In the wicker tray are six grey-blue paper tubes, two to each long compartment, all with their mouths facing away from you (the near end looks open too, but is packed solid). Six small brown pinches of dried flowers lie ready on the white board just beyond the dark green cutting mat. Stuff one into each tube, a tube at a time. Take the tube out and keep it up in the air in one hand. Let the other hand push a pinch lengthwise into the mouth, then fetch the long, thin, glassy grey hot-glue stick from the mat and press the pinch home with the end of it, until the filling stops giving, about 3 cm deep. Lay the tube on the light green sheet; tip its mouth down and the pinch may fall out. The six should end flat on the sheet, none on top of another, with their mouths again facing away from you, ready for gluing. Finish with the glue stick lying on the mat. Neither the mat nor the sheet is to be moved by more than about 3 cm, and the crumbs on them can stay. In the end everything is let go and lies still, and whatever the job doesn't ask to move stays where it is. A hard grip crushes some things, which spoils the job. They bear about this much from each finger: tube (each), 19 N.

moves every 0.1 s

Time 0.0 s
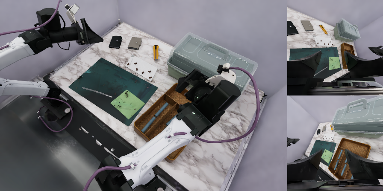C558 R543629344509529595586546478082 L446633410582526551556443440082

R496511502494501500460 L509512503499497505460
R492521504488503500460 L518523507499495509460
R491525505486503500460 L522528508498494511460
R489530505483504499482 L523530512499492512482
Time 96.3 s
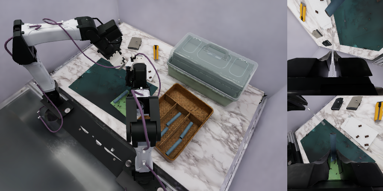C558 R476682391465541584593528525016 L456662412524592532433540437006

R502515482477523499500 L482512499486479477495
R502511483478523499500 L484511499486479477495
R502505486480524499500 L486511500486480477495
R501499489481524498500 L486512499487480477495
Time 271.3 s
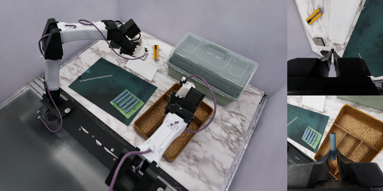C558 R528674343493567574595527486017 L481675428535588531459545421004

R491484549520485502500 L476471493511513511500
R489484551521483502500 L475470492511514512500
R489481553522483502500 L476469493511515512500
R490479550522484501500 L476472494510513511500
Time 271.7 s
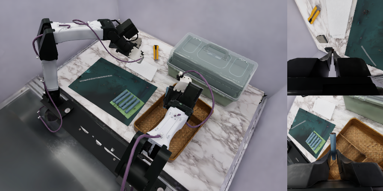C558 R525676354481557580595530501017 L477670426531588535446547430004

R488477552523483501500 L476472492511514512500
R485476553525482500500 L477471491512514513500
R487476547522483500500 L480475491511513511500
R482478547523482500500 L482474490511513512500
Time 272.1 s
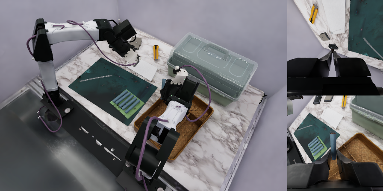C558 R522676366470546584594530517017 L473666423528588540434547442004

R480477547524481501500 L482474491512514513500
R481477540522483501500 L484476493510512512500
R476479540522482501500 L486475491511513512500
R473479540523482501500 L486475491512514513500
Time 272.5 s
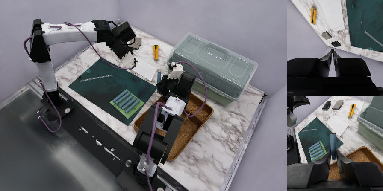C558 R517675377459534585590529532017 L472663421524586544424545454004

R476479535522483500500 L487477492511512512500
R471482535522482500500 L490477490511513512500
R469483533523482500500 L491477490512513513500
R472481530522484500500 L492478492511511512500
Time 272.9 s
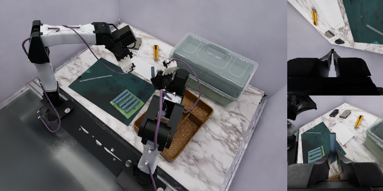C558 R509676387448521583585524547017 L473660417522584549415541467004

R467484530522483500500 L495477490512512512500
R466484529522482500500 L498476491512512512500
R470483527521484500500 L498477493511511511500
R466485527521482500500 L503477491512512512500
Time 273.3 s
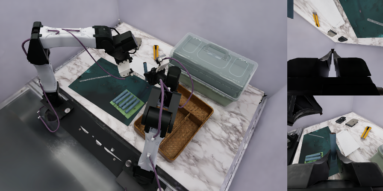C558 R500677395437509577577518561017 L474658413520582553408535480004

R465487525522482500500 L507477491513513513500
R469487523520484500500 L508479493512511512500
R469489520519484500500 L509483493511511512500
R472490516517486500500 L506486495510510512500
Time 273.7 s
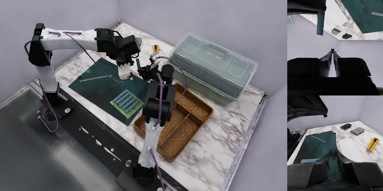C558 R491677403428498569569510572017 L478655410520579558405529493004

R476489516517487500500 L505485496510509512500
R479491513514489500500 L505485496509508510500
R483493508511490499500 L503485497508506509500
R489493503508493499500 L500491500507504507500
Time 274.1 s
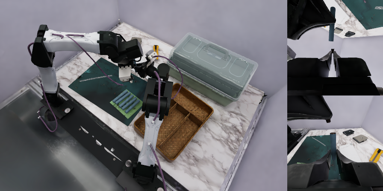C558 R485676408422491562562502578017 L481655407519577561403524501004

R494493500506495499500 L498494502505503506500
R497496499505496499500 L497498502504502505500
R498498500503497499500 L498501502504502504500
R498499500503497499500 L498504502503501504500
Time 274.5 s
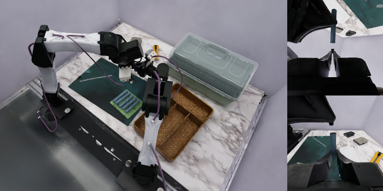C558 R485675407421489560560500580017 L482655407520576562403523502004

R498499500502497499500 L498507502503501505500
R499500500502498499500 L498505502503501505500
L497503502503501504500
L496501501503501504500
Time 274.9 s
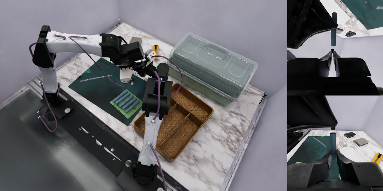C558 R484675407419489558559498581017 L482657407519576562403523502004

L495499501503501504500
L495497501503501504500
L495497502503501504500
L495497502503501504500
